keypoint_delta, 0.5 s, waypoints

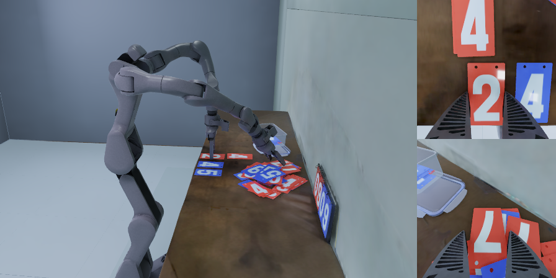R 370 792 1823, 52 78 35, 59 -3 -81, 90. L 22 810 1961, 0 100 0, -11 0 -99, 73. Camera 830, 0 34 94, 100 0 0

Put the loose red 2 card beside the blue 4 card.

R498504498507500493496499507 L500500500501500504499500495
